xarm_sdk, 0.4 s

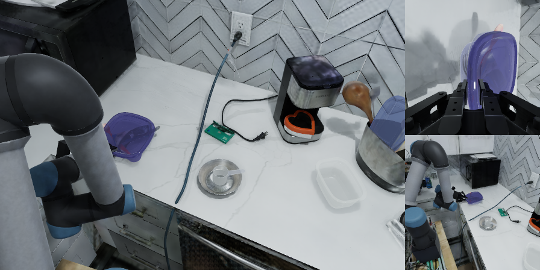R 381 329 45, 83 3 -56, 56 -4 83, 15. Camera -82 -212 838, 61 29 -74, 42 -91 0
arm.set_servo_cartesian([381.4, 329.1, 45.0, 124.3, -2.9, 89.8])
arm.set_gripper_position(152)

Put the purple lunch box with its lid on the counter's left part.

arm.set_servo_cartesian([380.8, 329.5, 40.4, 124.8, -2.6, 90.1])
arm.set_gripper_position(400)
